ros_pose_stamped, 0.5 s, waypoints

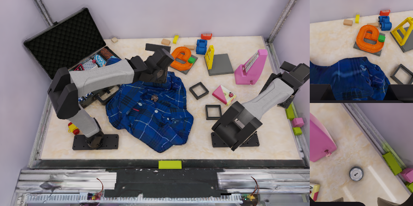R 129 -449 116, 43 -31 -85, -58 -81 0, 64. L 235 14 160, 68 -24 -69, -27 -96 6, 27. Camera -325 20 950, 48 2 -88, -1 -100 -3
right_pose: {position: {x: 0.1294, y: -0.4492, z: 0.1163}, orientation: {x: 0.915, y: -0.293, z: 0.264, w: 0.085}}
right_gripper: {position: 0.0643}
left_pose: {position: {x: 0.2348, y: 0.0136, z: 0.1601}, orientation: {x: 0.912, y: -0.116, z: 0.385, w: 0.081}}
left_gripper: {position: 0.0267}

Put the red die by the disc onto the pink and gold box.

right_gripper: {position: 0.0637}
left_pose: {position: {x: 0.2833, y: 0.2262, z: 0.1517}, orientation: {x: 0.914, y: 0.185, z: 0.354, w: -0.069}}
left_gripper: {position: 0.0264}
